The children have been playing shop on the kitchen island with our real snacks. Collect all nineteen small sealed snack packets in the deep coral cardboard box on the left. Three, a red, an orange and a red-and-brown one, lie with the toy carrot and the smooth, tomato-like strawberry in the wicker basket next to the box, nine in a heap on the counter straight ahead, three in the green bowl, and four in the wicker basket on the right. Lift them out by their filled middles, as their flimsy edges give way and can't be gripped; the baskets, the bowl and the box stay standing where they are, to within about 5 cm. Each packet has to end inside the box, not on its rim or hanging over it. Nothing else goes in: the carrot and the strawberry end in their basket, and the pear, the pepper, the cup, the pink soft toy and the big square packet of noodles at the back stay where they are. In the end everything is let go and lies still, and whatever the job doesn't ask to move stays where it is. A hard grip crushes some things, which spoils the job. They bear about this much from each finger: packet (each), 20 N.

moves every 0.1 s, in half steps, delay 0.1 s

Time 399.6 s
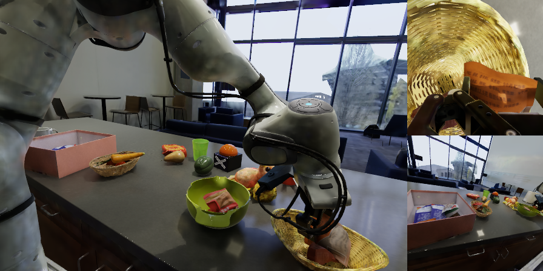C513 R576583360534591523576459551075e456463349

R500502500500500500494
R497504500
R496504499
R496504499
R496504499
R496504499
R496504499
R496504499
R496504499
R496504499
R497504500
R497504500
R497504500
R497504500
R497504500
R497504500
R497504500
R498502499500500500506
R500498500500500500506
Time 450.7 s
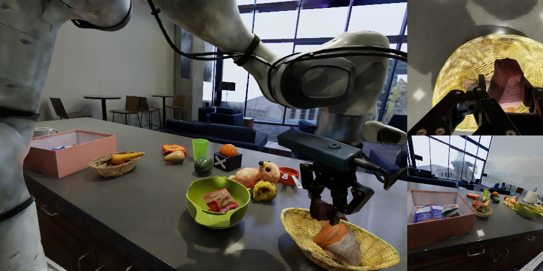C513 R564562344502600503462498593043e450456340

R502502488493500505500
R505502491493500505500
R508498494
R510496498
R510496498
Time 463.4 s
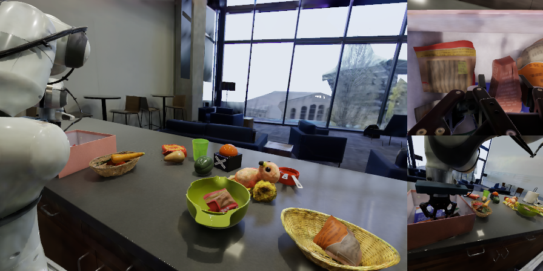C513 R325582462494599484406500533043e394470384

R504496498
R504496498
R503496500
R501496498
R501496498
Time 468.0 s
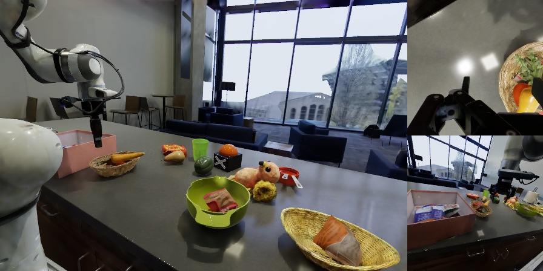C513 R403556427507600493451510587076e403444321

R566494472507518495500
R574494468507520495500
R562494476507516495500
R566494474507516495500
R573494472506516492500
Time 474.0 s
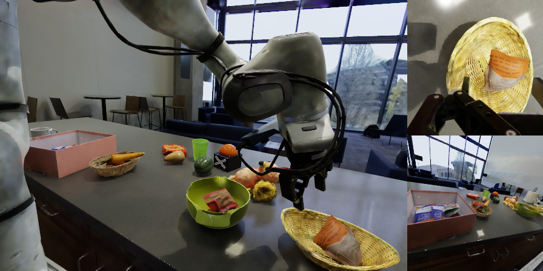C513 R563559351532594515582465545076e437449333

R574544502
R563544506501500498500
R556540511
R549534513
R545528514500496500500
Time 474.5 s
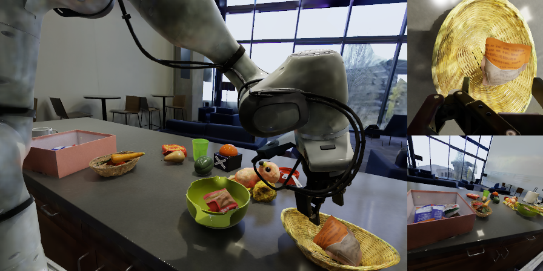C513 R570565349532593515584464540076e445453338

R542526515
R541524516
R538524517501494498500
R538526517
R534522515
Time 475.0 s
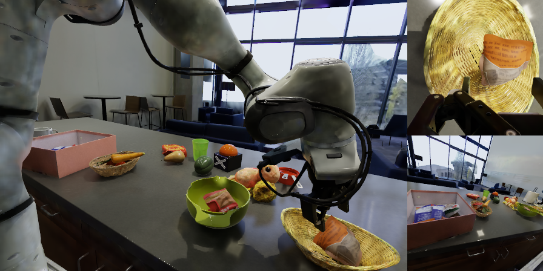C513 R573568348532593515585464539076e448455339

R530516517501494498500
R529512519500494497500
R527510520500494497500
R525508521500492497500
R525510521500492500500
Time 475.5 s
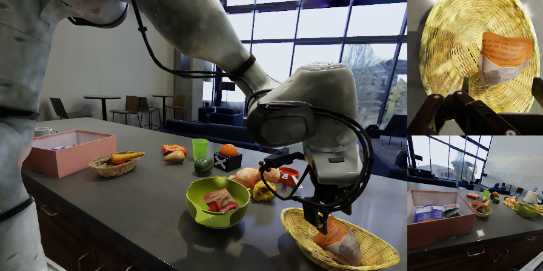C513 R574569348533593515585464539076e450456340

R521510515500494500500
R515510510
R507506504
hold
R497496500
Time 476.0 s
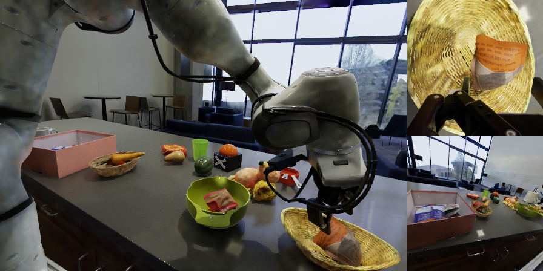C513 R577571350533593515583463541076e452457341

R494494500
R493496502
R493496502
R493496502
R494496500
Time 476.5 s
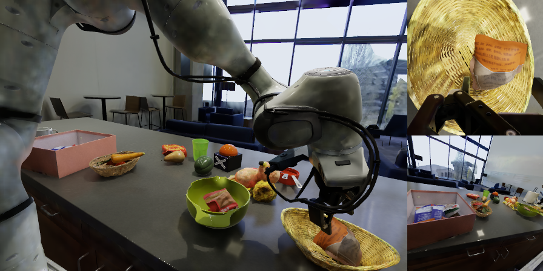C513 R577571350533593516584464541076e452458341

R494496500
R494496500
R494496500
R496498499
R494500498
R494502498
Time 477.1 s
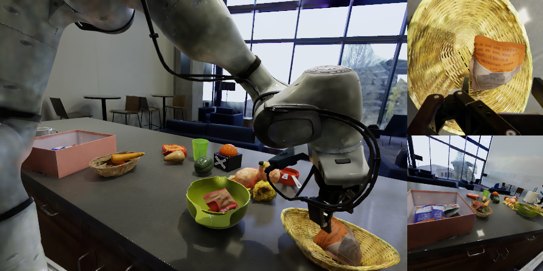C513 R577570350533593516584463541076e452457341

R494504498
R494504498
R496502499
hold
hold
hold
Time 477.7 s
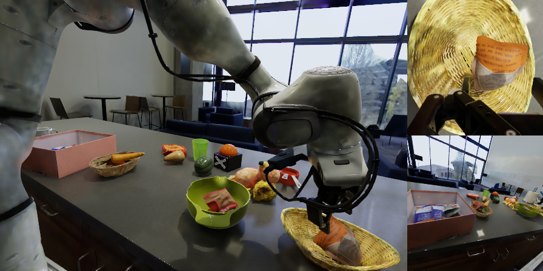C513 R576570350532593516584464541076e452457341

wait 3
R504506501
R507510504
R509516505500502497500
R513520506
R515522507
R518526507500502494500
R520528507
R520530507
R522530505
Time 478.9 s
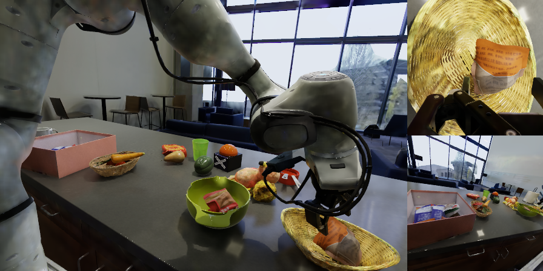C513 R577573351534593517584463539076e453458341

R523530504501502496500
R526528503
R527528502
R527528502
R529528503500500494500
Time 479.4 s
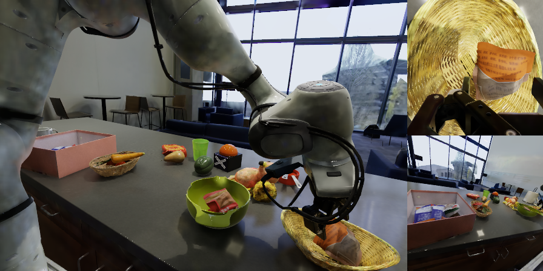C513 R577576352534592517584462538076e455459342

R531524503
R533524504
R533524504
R533526504
R536528504
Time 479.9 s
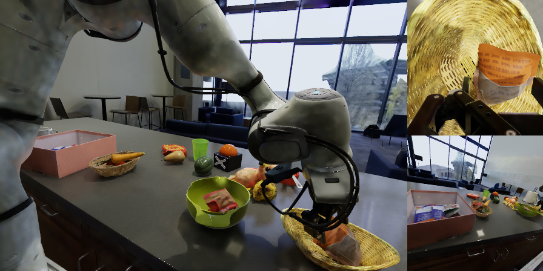C513 R578579353535592517584461538076e456461343

R536528504
R536530504
R536530504501502496500
R536530504
R534526503
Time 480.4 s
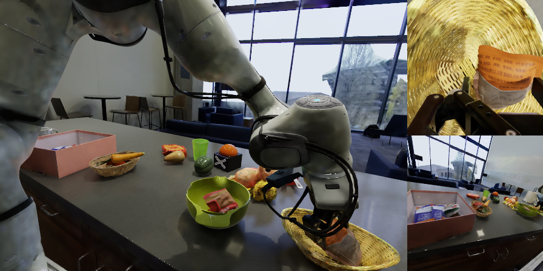C513 R579583353536592517584461537076e459463344

R534526503
R533526504
R535528505
R533526504
R531522503
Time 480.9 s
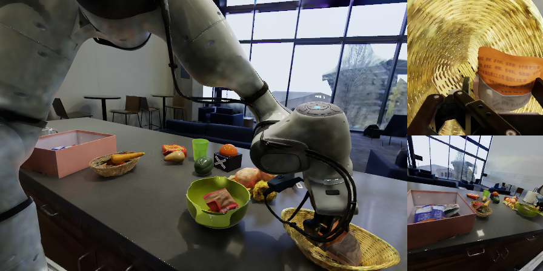C513 R580585354536592517584460537076e461465344

R530518502
R527514502
R527512502
R523510501
R517508501
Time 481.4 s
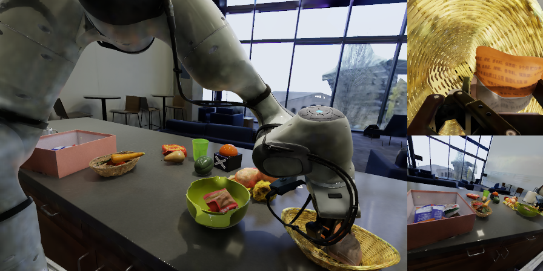C513 R583587354537591517584460537076e463466344

R510506501
R503502503
hold
R496496502
R496496499
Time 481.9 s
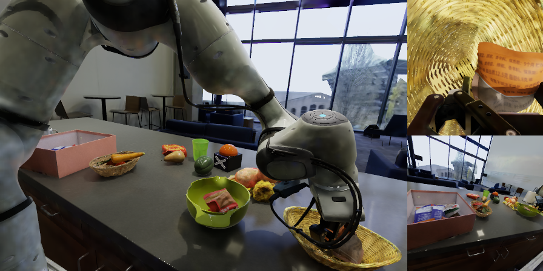C513 R585588354537591517583459537076e464468345

R496496499
R496496499
R496496499
R496496499
R496496499
R496496499
R496496499
R496498499
R496498499
R496500499
R493500499
R493502499
R493502499
R496502499
hold
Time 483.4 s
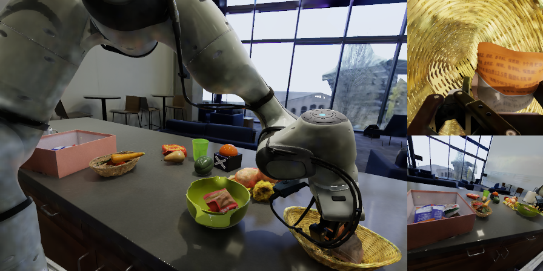C513 R584588354537591517583459537076e464468345

R497500500499500502494
R497500500499500502494
R497500500499500502495
hold
hold
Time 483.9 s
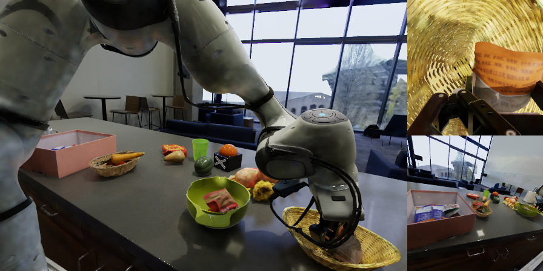C513 R584587354537591517583459537070e464467345

hold
hold
hold
R500500500500500500506
R500500500500500500506
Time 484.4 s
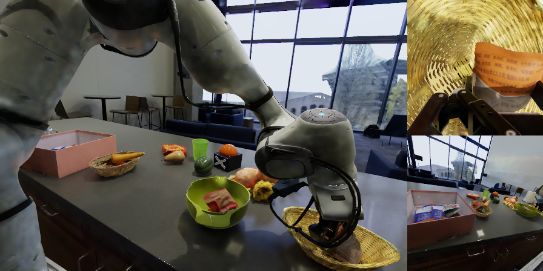C513 R584588354537591517583459537071e464467345

R500500500500500500505
hold
R502500501500500500493
R502500501500500500493
R502500501500500500495
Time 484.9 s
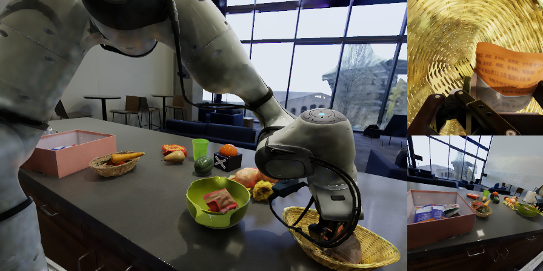C513 R584588354537591516583460538069e464467345

hold
hold
hold
R502500501500500500505
R502500501500500500505
hold
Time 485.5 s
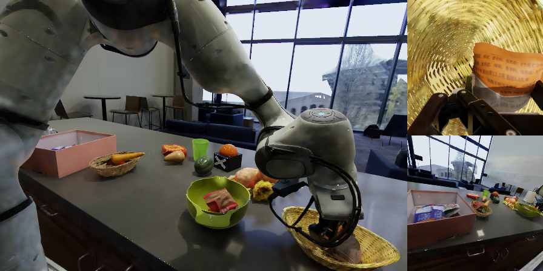C513 R584587354537592516583460538075e464467345

hold
R503500500500500500494
R503500500500500500494
R503500500500500500495
hold
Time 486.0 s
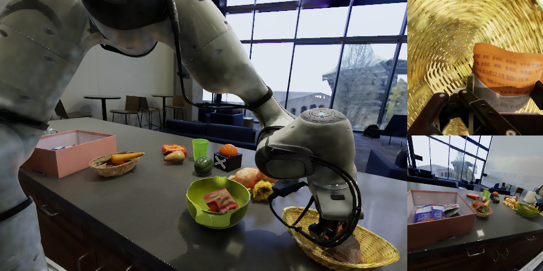C513 R584587354537592516583460538069e464467345

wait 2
R503500500501500498505
R503500500501500498505
R503500500501500498505
hold
R503500500501500498494
